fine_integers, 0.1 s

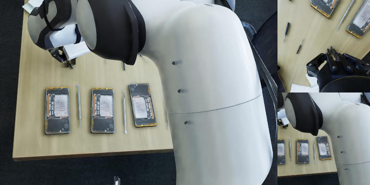R 627 221 13, 0 0 -100, -50 87 0, 20. Camera -32 211 850, 53 -21 -82, -9 -98 19
62705,22130,1336,-8123,30339,-46,1997

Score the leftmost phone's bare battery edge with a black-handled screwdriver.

62810,22239,1062,-8102,30337,-19,2038
